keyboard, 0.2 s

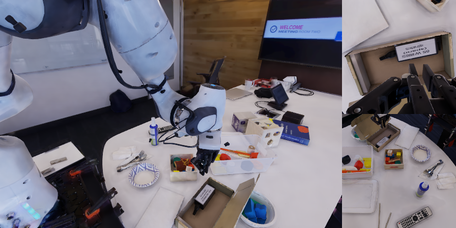R 121 496 477, -1 100 0, 81 1 59, 15. Camera 670, -1 46 89, 100 1 0

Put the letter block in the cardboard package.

> a16 f18 w49 e11 z18
